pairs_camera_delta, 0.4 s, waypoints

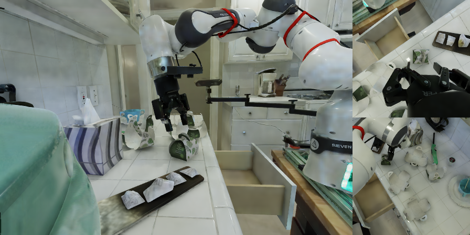R 6 31 553, 26 96 7, -62 22 -75, 79. Camera 450, -2 -98 -21

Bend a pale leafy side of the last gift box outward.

position x=+39 y=+47 z=-25 rotation rx=-10.4 ry=+1.1 rz=-10.0 grip=-1
